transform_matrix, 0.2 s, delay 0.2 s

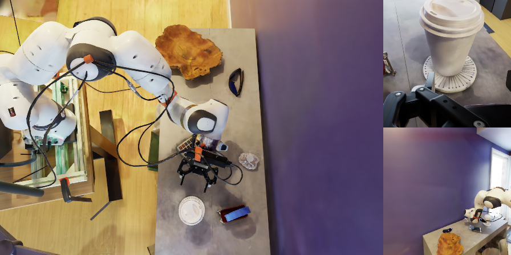R 502 -371 77, -42 -77 -47, -89 46 4, 88. Camera 475 -472 1192, 6 29 -95, 98 -18 0
matrix: -0.191 -0.886 -0.423 0.502 -0.436 0.463 -0.772 -0.371 0.880 0.037 -0.474 0.077; gripper: 0.088

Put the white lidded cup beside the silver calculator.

matrix: -0.198 -0.887 -0.418 0.513 -0.378 0.463 -0.802 -0.379 0.905 -0.001 -0.426 0.088
